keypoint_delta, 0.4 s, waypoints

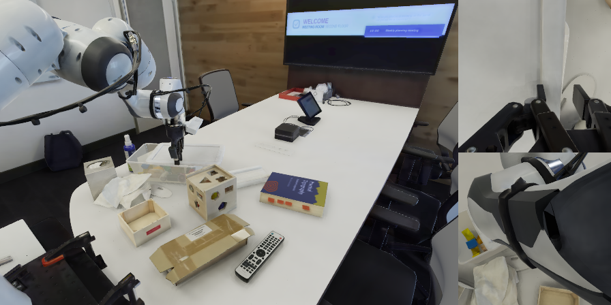R -229 514 945, -2 100 0, -11 -1 -99, 35. Camera 647, -1 45 89, 100 2 0

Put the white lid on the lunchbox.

R503509507504499504505499494
